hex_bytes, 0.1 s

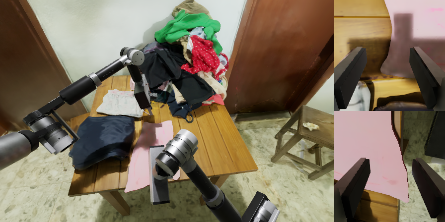R -48 594 215, -17 95 25, 10 27 -96, 34. L -81 576 541, 23 97 -8, 11 -11 -99, 34. Base. Head 0 47. Camera 672, 0 73 68, 100 0 0

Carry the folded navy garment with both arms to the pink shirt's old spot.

7D576E7F68337D872678B7458116EC7FD83673478F8008007FC800800
